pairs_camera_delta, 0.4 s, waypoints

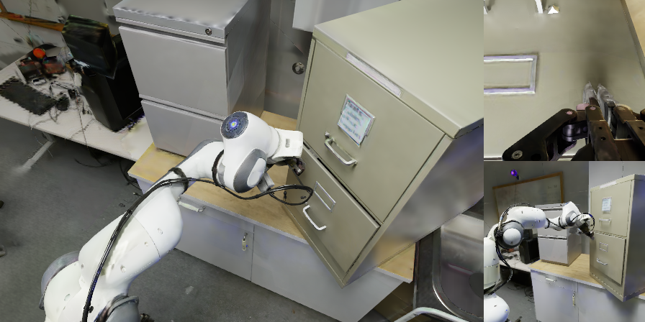R 176 10 943, 56 24 79, -49 -67 56, 0. Camera 1113, 0 -64 -77

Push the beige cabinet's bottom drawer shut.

position x=+25 y=-19 z=+2 rotation rx=+0.6 ry=+1.4 rz=-0.6 grip=+1
